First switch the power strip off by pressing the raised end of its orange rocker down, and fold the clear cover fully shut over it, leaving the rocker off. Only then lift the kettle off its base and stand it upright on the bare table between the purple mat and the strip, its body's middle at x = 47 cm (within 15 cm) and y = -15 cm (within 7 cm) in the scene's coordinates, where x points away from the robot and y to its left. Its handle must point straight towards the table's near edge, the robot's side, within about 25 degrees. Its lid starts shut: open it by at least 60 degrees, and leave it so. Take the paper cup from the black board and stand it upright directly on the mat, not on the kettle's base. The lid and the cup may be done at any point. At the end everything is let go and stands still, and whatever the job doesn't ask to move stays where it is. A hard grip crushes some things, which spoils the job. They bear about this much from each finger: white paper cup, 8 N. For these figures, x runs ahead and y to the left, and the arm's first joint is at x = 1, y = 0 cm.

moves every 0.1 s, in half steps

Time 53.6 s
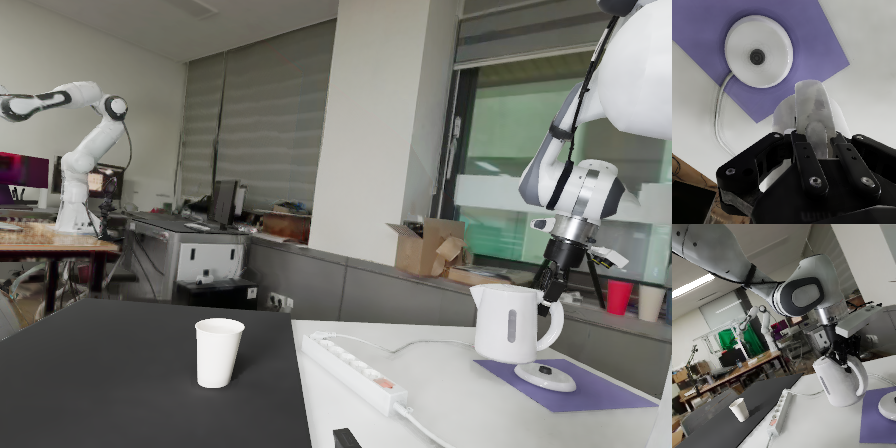C502 R624544467484598510463504407020e602410371

R442468443504546500490
R458468456505538498490
R452468451505542498490
R445466447505546498490
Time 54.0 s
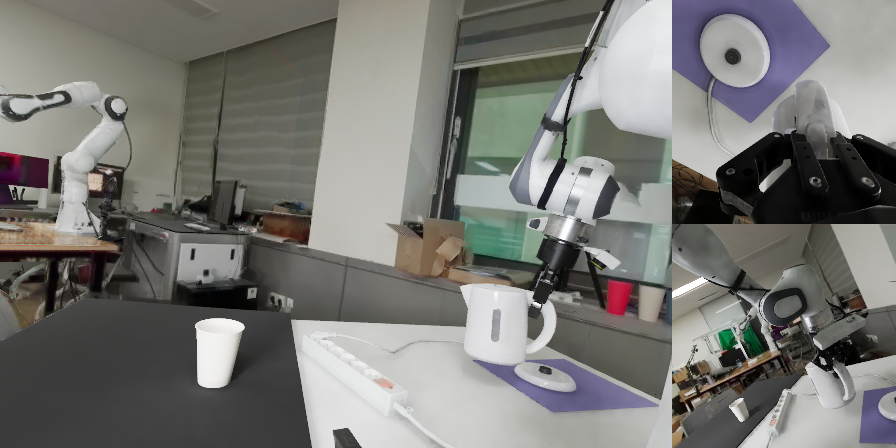C502 R617544460484598514446503416020e598405367

R459466459505538498490
R451466453505540498490
R447466451507546499490
R462468461507538499490
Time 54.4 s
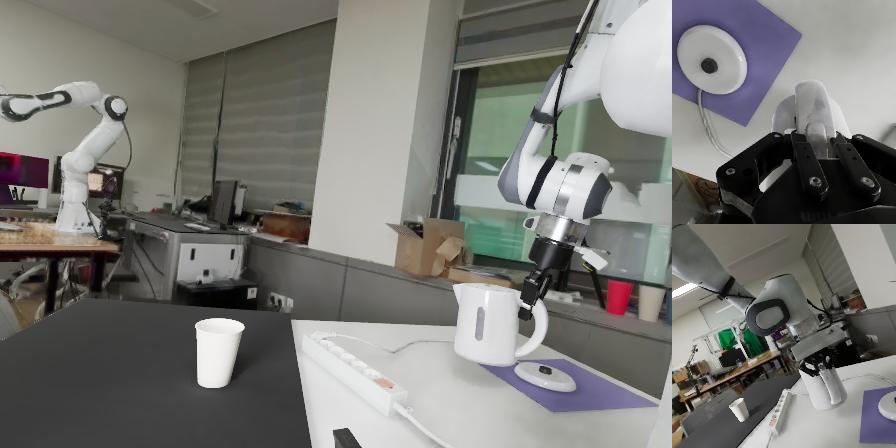C502 R608545454486598516431502428020e593401364

R452468455507540499490
R445468451507546499490
R457466463507538499490
R448466458507540499490
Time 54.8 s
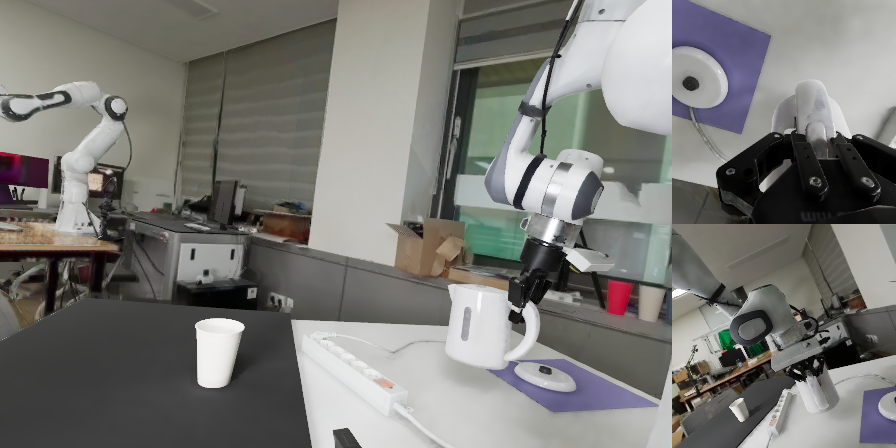C502 R601545447488598519419501441020e589397361

R443464455507544499490
R456464464508538498490
R449472461510538499490
R443478458509542500490
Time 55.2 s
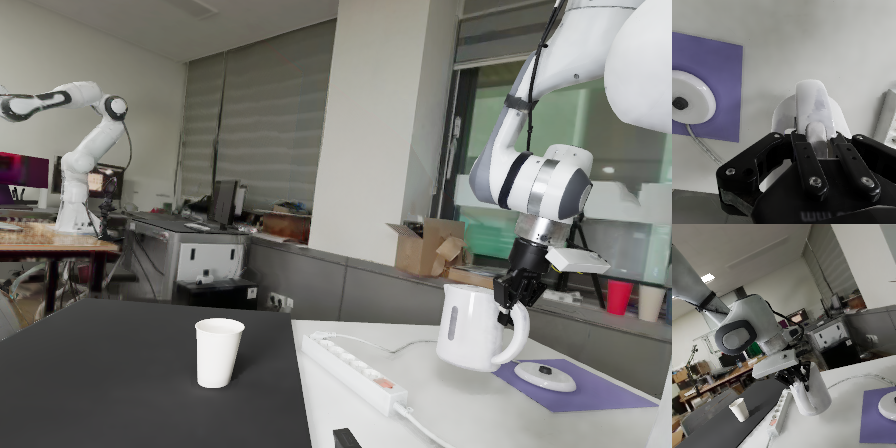C502 R592546440491597521410501457020e584395358

R446494461509542500490
R452504467507538499490
R468500483508528498490
R483506498508520498490
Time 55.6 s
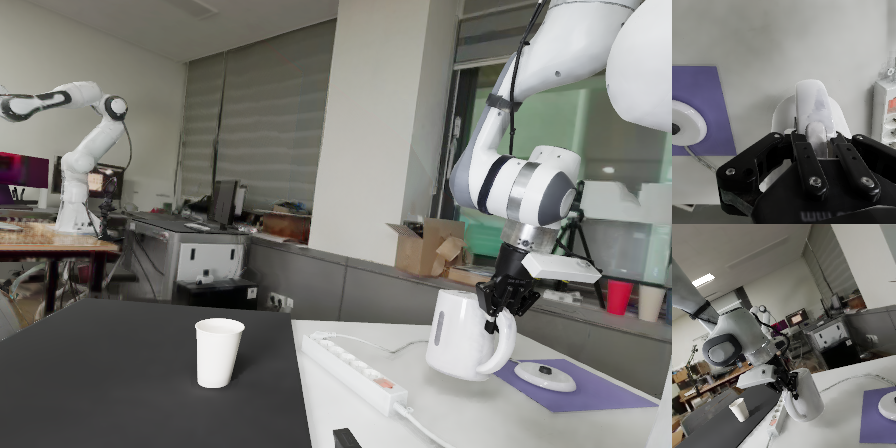C502 R584549433493597522404499472020e582395358

R494512511509514496490
R499516515508512498490
R502516517508510498490
R505510521508508498490
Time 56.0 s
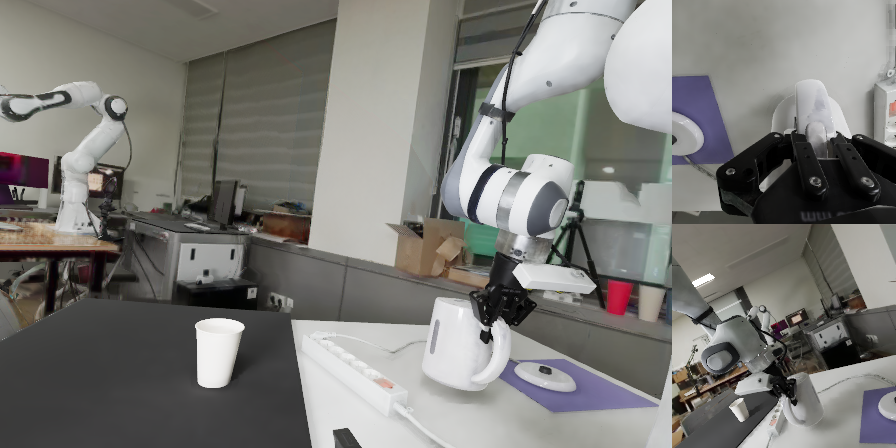C502 R582554431494597523403500476020e583398362

R508504527508506498490
R509500530508506498490
R508500532508504498490
R508500532508504498490
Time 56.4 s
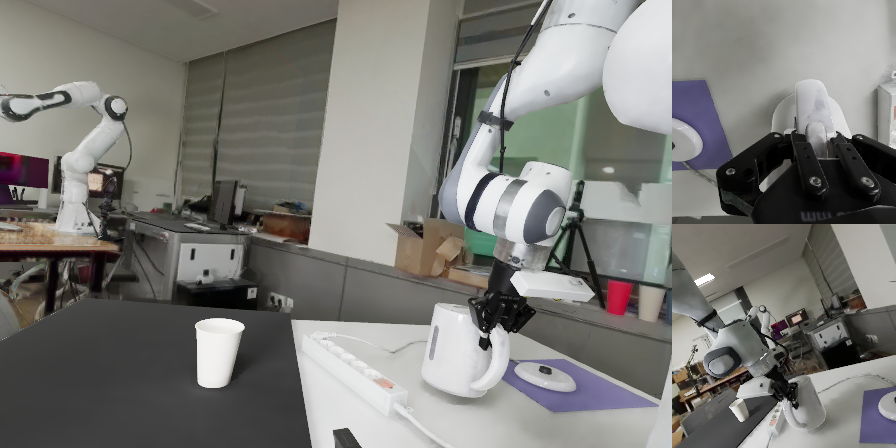C502 R582557431494597523403500477020e584400365

R507498529508504498490
R507492529508502498490
R508488527509502496490
R510484528509502496490
